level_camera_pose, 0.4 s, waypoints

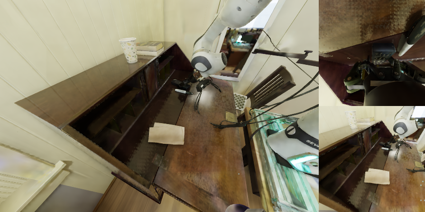R 159 434 704, -49 71 51, -72 1 -70, 70. Camera 454, -3 69 72, 100 5 0
R540608426451571551428501430070

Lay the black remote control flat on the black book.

R540609426451571550428500430030
